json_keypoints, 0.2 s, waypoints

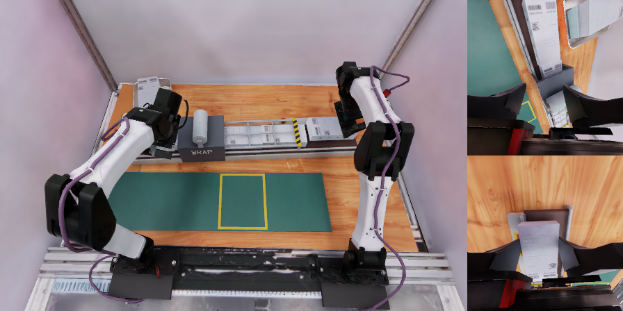R 479 -342 82, 6 -44 -89, -100 -9 -3, 79. L 354 261 156, 44 35 -82, 90 -15 42, 86. Camera -111 20 855, 50 4 -86, 5 -100 -2
{"right": {"points": [470.8, -289.1, 189.7, 527.9, -337.9, 83.8, 429.2, -346.5, 80.9]}, "left": {"points": [300.7, 218.2, 254.4, 401.3, 252.7, 177.7, 306.5, 268.8, 133.6]}}

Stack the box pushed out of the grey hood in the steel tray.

{"right": {"points": [464.1, -290.9, 198.7, 509.2, -346.1, 93.0, 423.0, -351.8, 94.5]}, "left": {"points": [314.5, 245.3, 217.4, 393.0, 313.8, 137.8, 290.9, 316.9, 110.1]}}
